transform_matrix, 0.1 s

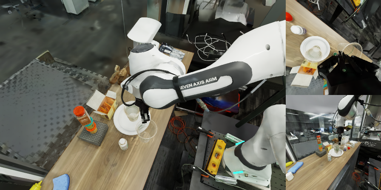R 502 91 210, -12 20 -97, -55 80 23, 2. Camera 387 364 835, 23 -52 -82, -91 -41 0
matrix: -0.828 -0.548 -0.118 0.502 -0.561 0.805 0.195 0.091 -0.012 0.228 -0.974 0.210; gripper: 0.002

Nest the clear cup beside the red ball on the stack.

matrix: -0.857 -0.505 -0.107 0.521 -0.516 0.838 0.178 0.068 0.000 0.208 -0.978 0.248; gripper: 0.000
